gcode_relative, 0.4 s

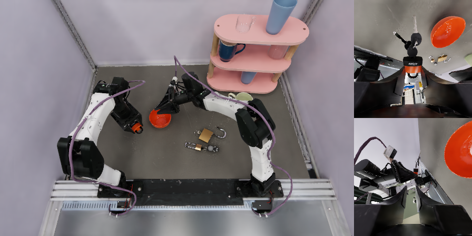R 306 128 197, -8 95 -29, -20 -30 -93, 26. L 237 227 164, 4 -12 -99, 67 -73 12, 42. Camera -162 18 949, 49 3 -87, 0 -100 -4

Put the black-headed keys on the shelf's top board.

T1 G91 G1 X3.4 Y1.7 Z-9.0 A2.8 B4.7 C6.4 S19.8
T2 G91 G1 X0.3 Y-18.6 Z5.1 A-0.3 B-2.3 C-13.3 S0.0
